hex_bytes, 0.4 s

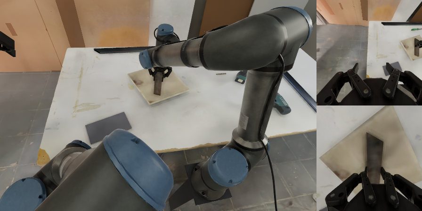R 64 684 726, -1 100 0, 100 1 -7, 45. L -452 337 414, -9 89 45, 98 -1 22, 88. Camera 748, 7 79 61, 100 -9 0

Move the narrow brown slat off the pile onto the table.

6EA82A67C7F180A91DF32800800800800800800001
